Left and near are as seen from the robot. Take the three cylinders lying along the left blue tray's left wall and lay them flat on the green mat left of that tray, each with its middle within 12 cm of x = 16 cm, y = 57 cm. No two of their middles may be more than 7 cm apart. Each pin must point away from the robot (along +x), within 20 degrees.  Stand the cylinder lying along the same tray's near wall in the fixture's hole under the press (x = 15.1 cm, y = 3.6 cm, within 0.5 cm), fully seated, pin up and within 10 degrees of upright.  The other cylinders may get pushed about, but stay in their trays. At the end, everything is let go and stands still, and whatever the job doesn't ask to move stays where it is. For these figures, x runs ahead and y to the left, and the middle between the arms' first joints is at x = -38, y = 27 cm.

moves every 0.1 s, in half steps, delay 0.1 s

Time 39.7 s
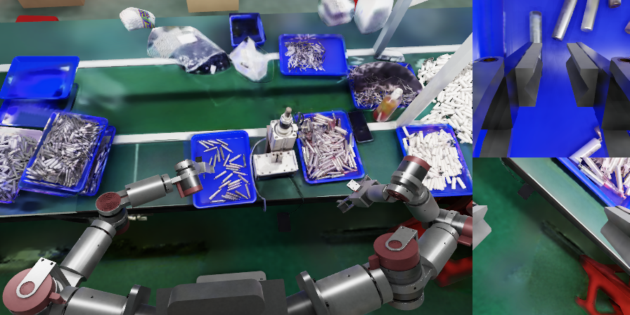C566 R604787337495595530572482567082e654745302 L470829377511594533599485508020e408737312

L496488498
L488484499500500506500
L482484501499500512500
L482482501499500514500
L484482499499502514500
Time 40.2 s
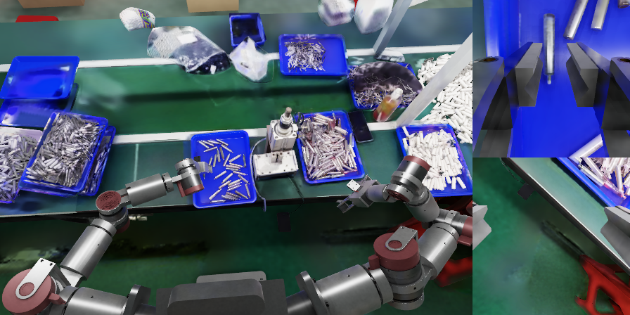C566 R604787337495595530572482567082e654745302 L467826376504595532599493509020e410735313

L492488499499502508500
L500494500e506486502
hold
hold
hold
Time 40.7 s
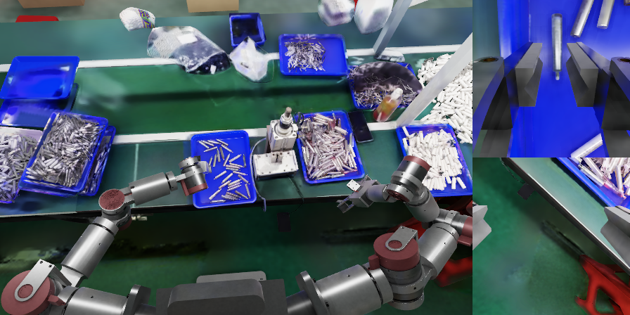C566 R604787337495595530572482567082e654745302 L466825375501595531600497507020e413732313

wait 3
L502510504
L504518506
L504520506
L506520504
L504522502
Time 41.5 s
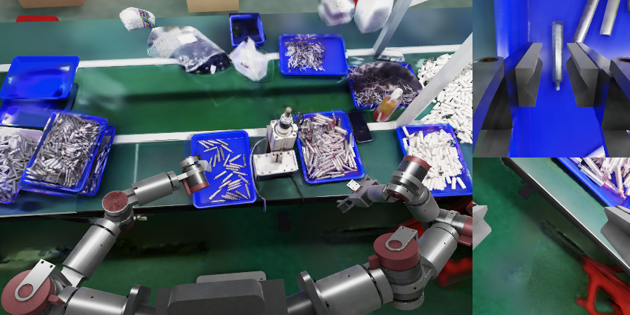C566 R604787337495595530572482567082e654745302 L466828378501595532600496508020e415733311

L502524498
L502518498
L502512498
L502506498
hold
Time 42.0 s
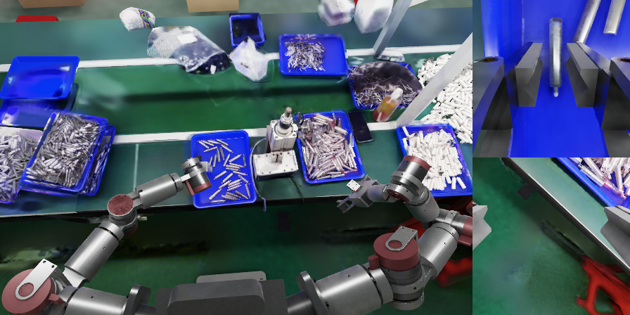C566 R604787337495595530572482567082e654745302 L466831378501595532600496508020e418735309

L498502498500498500480
L498502498500498500480
L498504498498500500490
L498504498498500500491
L500502496500500500491
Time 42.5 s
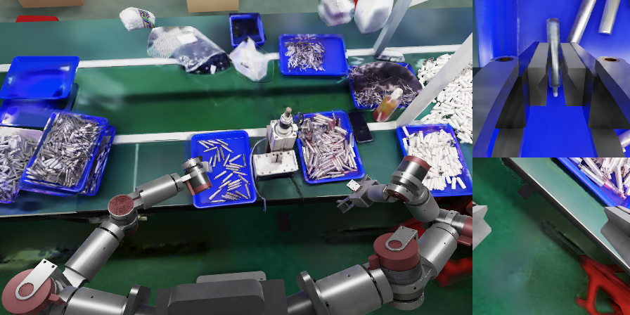C566 R604787337495595530572482567082e654745302 L467831378502595532600496508009e418735309

L500502496500500500491
L498492498e495486508
L498480498
L498482502
L494480504
